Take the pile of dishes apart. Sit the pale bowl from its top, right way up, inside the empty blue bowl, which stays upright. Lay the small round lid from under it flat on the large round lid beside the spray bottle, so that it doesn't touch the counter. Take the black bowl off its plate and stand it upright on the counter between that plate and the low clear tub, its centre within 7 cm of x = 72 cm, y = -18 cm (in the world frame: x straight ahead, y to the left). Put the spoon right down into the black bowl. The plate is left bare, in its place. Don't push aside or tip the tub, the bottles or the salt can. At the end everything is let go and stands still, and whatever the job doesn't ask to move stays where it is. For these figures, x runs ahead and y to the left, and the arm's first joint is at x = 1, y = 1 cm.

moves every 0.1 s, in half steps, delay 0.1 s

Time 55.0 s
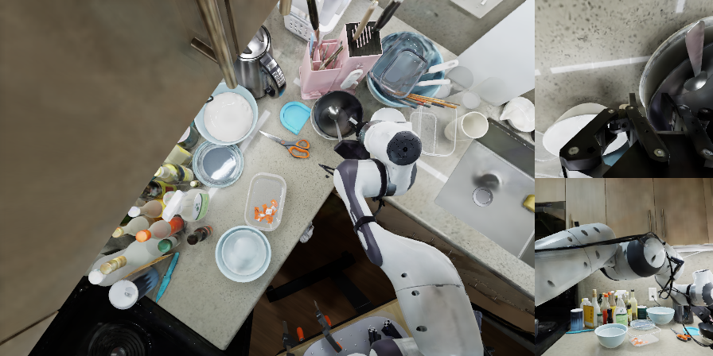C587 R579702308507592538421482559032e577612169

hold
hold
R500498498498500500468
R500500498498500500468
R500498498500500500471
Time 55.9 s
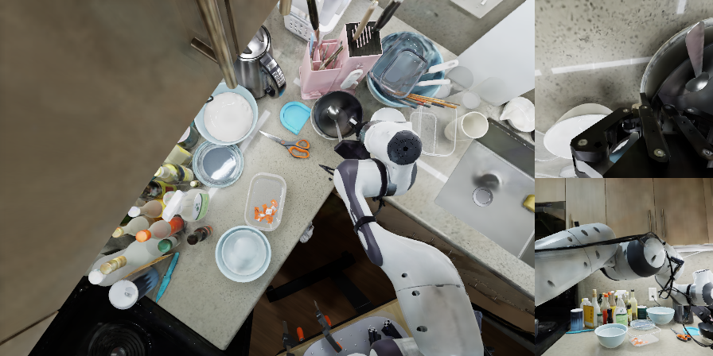C587 R579702308507593537421482559005e577612169

R500450500500500500495
R495410489
R493376481
R482386453
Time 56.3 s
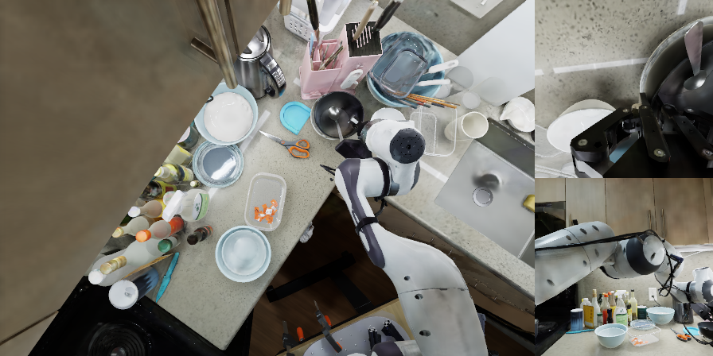C587 R579696308507593537421483559006e576608167

R474410424
R470442401
R465468390
R466480384504504503494
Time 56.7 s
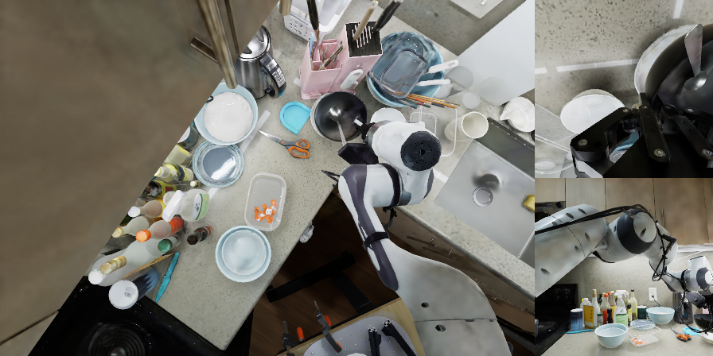C587 R575687299507593535419484557006e575595161

R470482383506506503494
R474480383506508503494
R478476386508508501494
R479472388508510501494
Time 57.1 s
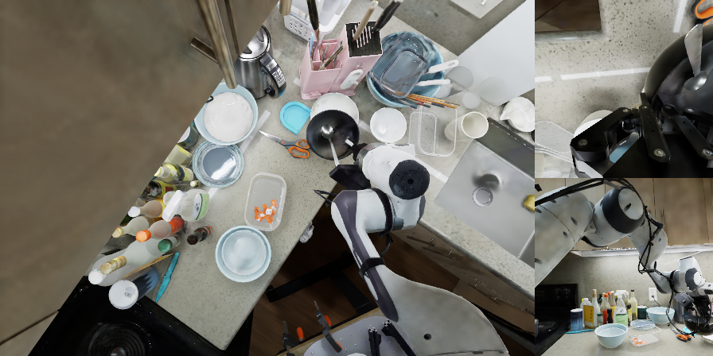C587 R569689284506594534419485557006e573583153

R481470388510510501494
R481470390510510503494
R481468392510508503494
R482482397510508503494
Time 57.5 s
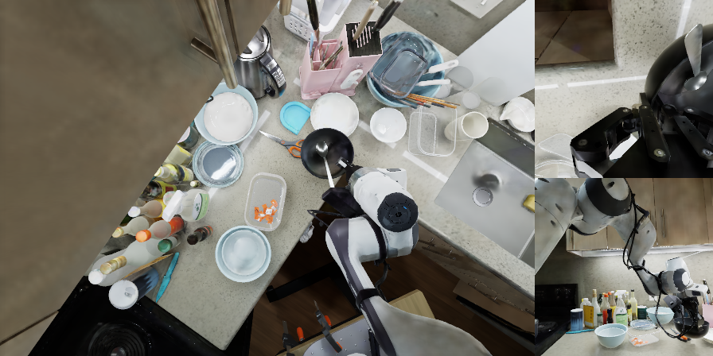C587 R565689269507594534419485557006e571575145

R481494402510508503494
R486500415510510503494
R492514444510510503494
R498520473512508504494
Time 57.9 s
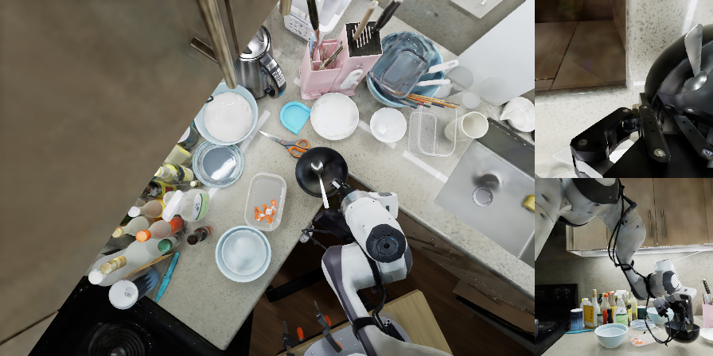C587 R561693255508594533419487557006e570570139

R503520496511508506494
R507512509511508506494
R507510519512508504494
R505506523512508504494
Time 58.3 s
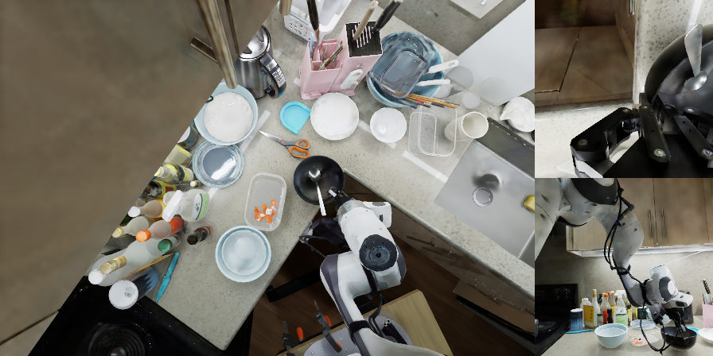C587 R561699251507594533419486557006e569570139

R505500525512508504494
R503498525512508504494
R503498525512508504494
R503494525512508504494
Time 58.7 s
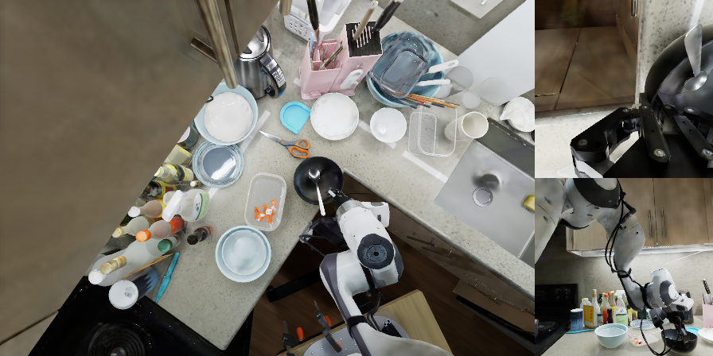C587 R561701251507594533419486557006e569571140

R503500523512508504494
R503504523512508504494
R503506521510508503494
R503504519510506503494
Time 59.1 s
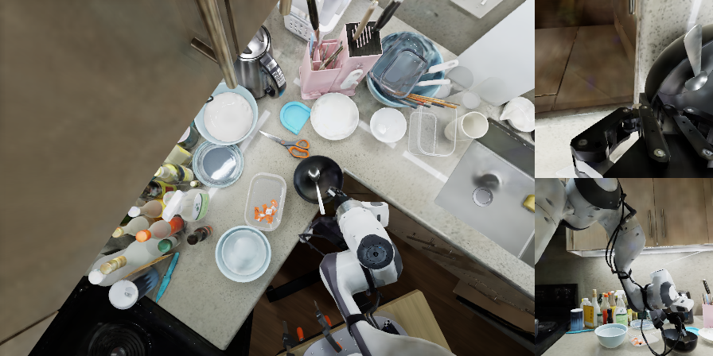C587 R561702252507594535420485558006e569572141

R504502517508506501494
R504500517508506501494
R504500515508508501494
R504500515508508503494
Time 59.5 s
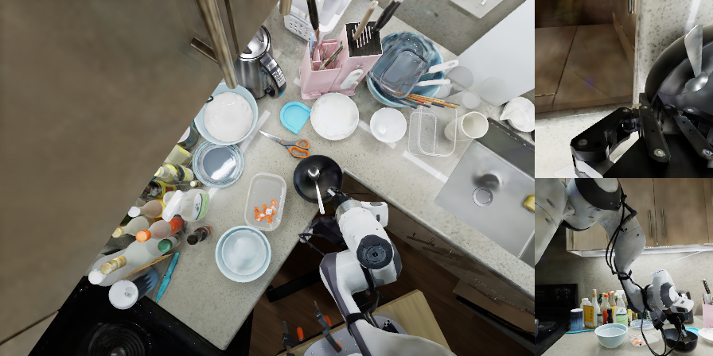C587 R561702253507593535420484558005e568572141

R504500515506506503494
R505498511
R503496508
R501494506
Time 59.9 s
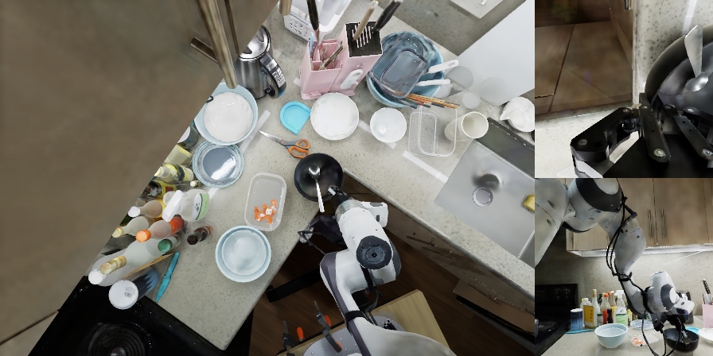C587 R562703254507593537421482559005e568573142

R499494504
R499496504
R499496504
R499496504
R499496504
R498496502
R498496502
hold
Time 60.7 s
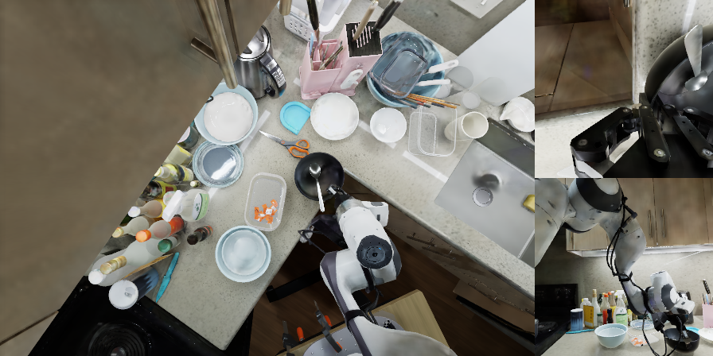C587 R562702255507592538422482559005e568573142

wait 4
R498500498500500500519
R498500498500500500518
R498500498500500500518
R499504494498500500509
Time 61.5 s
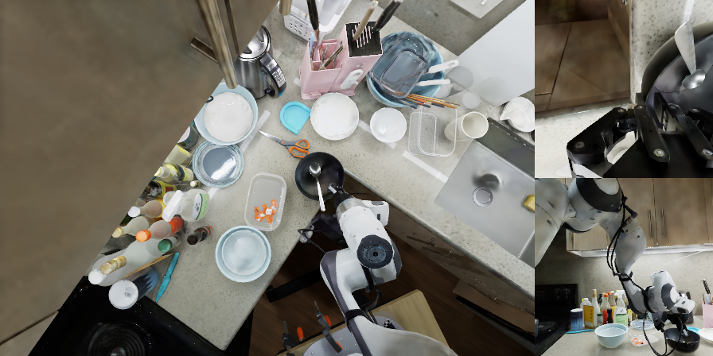C587 R562701256507592539422481559023e568573142

R501488482
R500472474
R497440463496500497511
R495414453496500497511
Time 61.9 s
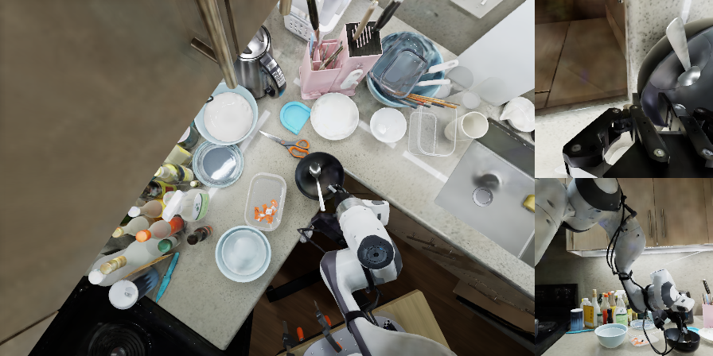C587 R561699256506592539422480559026e568571139

R491388448496500497527
R494376445496500497519
R495380447496500497538
R499388449496500497530
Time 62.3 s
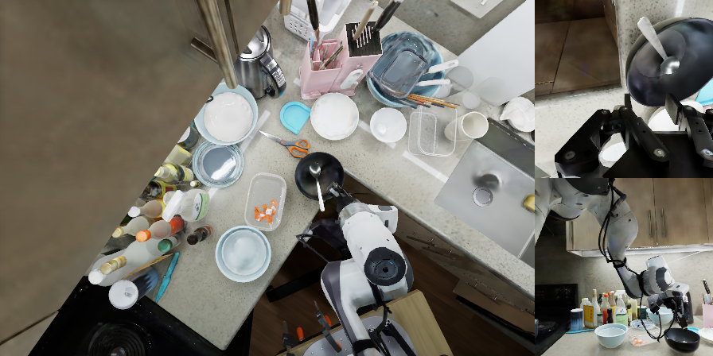C587 R558681253506592539422480559051e570564129

R502414456496500497532
R503436462494498497524
R504470470494498497515
R505492477494498497507
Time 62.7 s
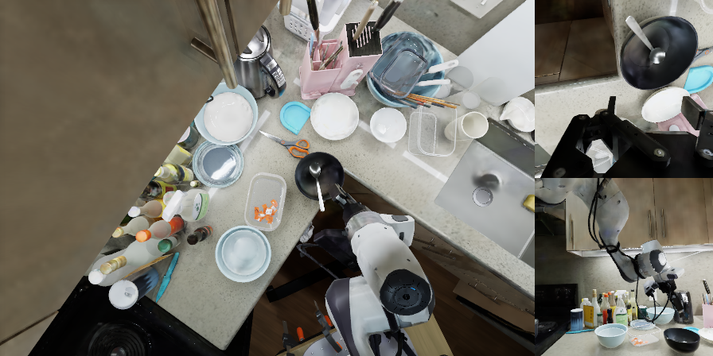C587 R557667249506592539423480560084e573559120

R505508480494498497500
R506514483494498497500
R506514485496498497500
R506512485
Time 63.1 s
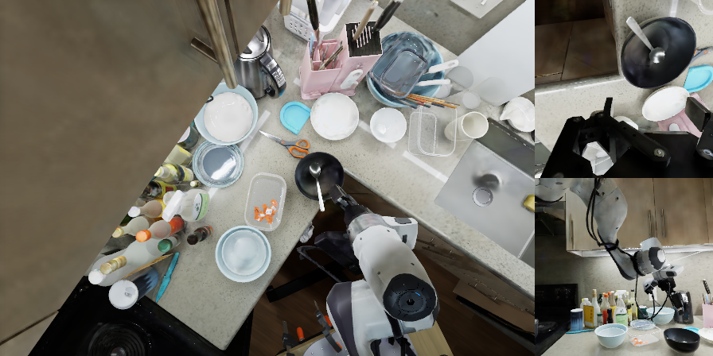C587 R557667248506592539423480560084e573559119

R504508488
R503504492
R503500496
R502498498
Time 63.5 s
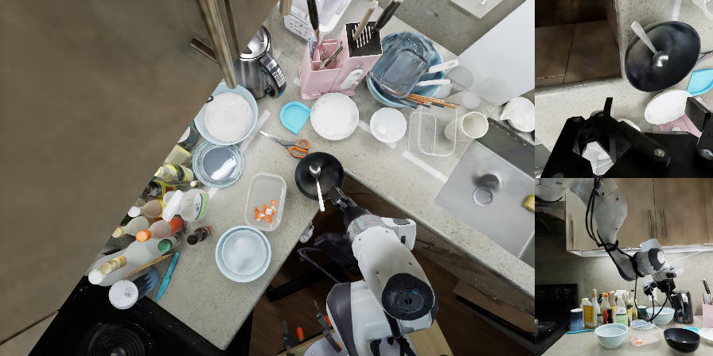C587 R557668247507592538422481560084e573559119

R502496498
hold
hold
hold
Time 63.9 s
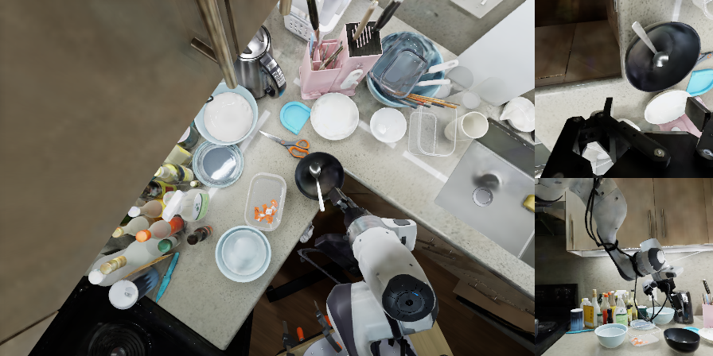C587 R557668247507592538422481560084e573559119

hold
hold
hold
hold
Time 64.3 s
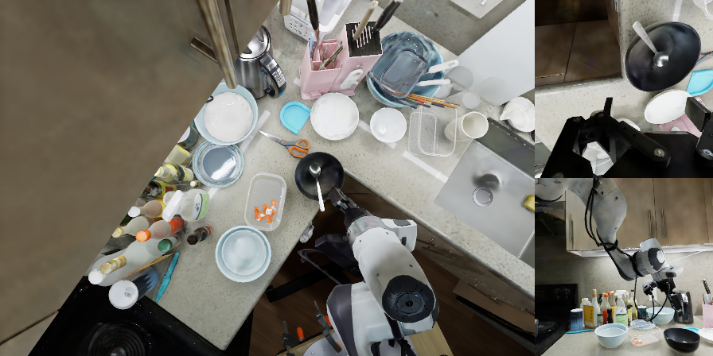C587 R557668247507592538422482559084e573559118

hold
hold
hold
hold
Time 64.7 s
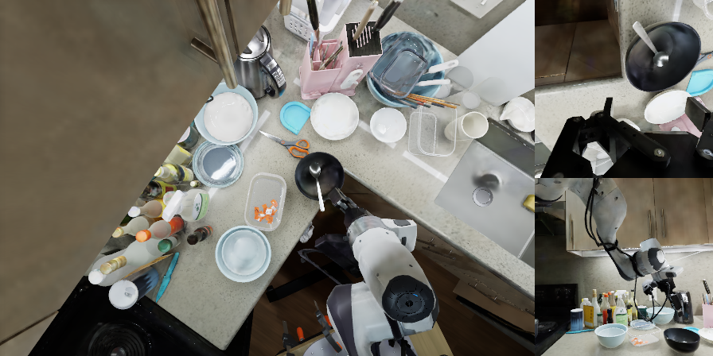C587 R557668247507592538422482559084e573559118

hold
hold
hold
hold
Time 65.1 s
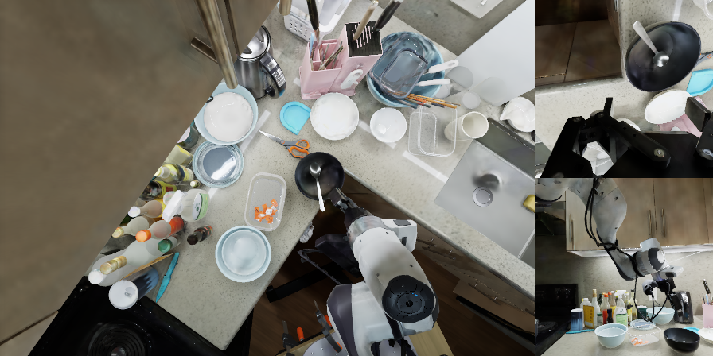C587 R558668247507592538422482559084e573559118

hold
hold
hold
hold
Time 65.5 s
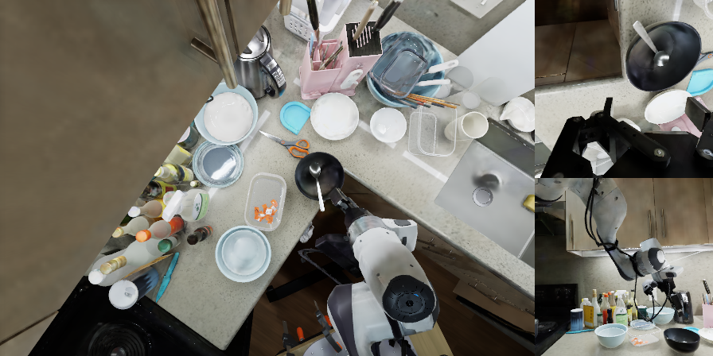C587 R558668247507592538422482559084e573559118

done
